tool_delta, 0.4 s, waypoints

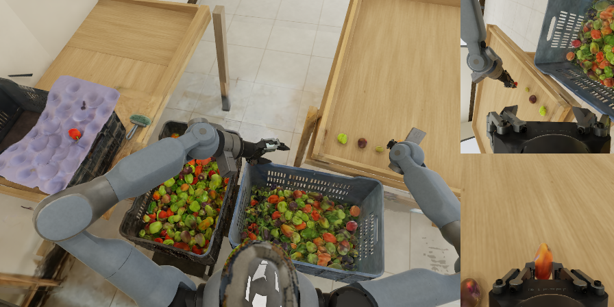R 600 1099 599, 35 76 54, 82 3 -58, 24. L 88 839 440, 75 64 17, -64 77 -9, 85. Camera 1161, -7 88 48, 100 8 0

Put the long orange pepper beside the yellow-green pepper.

R496527511492498503495 L500500500500500500501
